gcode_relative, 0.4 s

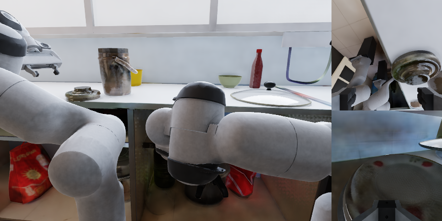R 592 105 460, 82 -35 -45, -39 -92 0, 0. L 371 650 776, -20 -66 -72, 95 -30 0, 78. Camera -387 71 839, 96 11 -26, 11 -99 0

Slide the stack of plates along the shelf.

T1 G91 G1 X-8.1 Y8.5 Z-0.1 A-0.1 B-0.1 C0.9 S0.0
T2 G91 G1 X0.0 Y0.0 Z0.0 A0.0 B0.0 C0.0 S78.0
